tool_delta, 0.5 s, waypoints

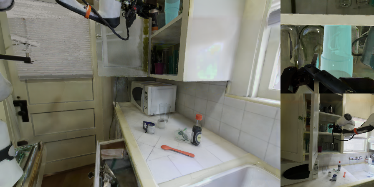R 100 -332 737, 94 13 31, -31 0 95, 89. Camera 386, 0 19 98, 100 -1 0

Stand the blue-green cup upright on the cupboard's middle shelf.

R510496483500500501499
